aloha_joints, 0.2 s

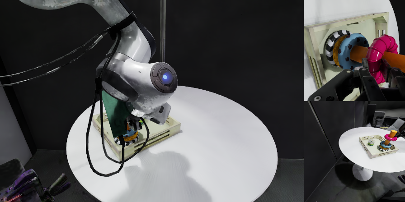R joints -31 18 17 -131 58 129 -42, 528 16 154, 18 69 -70, 22 66 72, 26. Camera 183 -475 548, 61 63 -49, 72 -70 -1
[-0.542, 0.308, 0.300, -2.282, 1.016, 2.255, -0.729, 0.30]

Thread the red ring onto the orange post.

[-0.541, 0.392, 0.303, -2.239, 1.028, 2.278, -0.796, 0.00]
